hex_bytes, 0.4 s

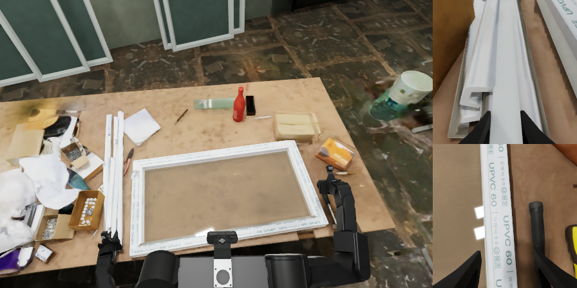R 547 1172 551, -4 85 52, 100 -1 9, 49. L -542 1325 349, -17 44 88, 98 0 18, 27. Camera 1361, 0 82 57, 100 0 0

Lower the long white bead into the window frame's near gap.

9556857CF7F98858868039448687848FD820A73FFF
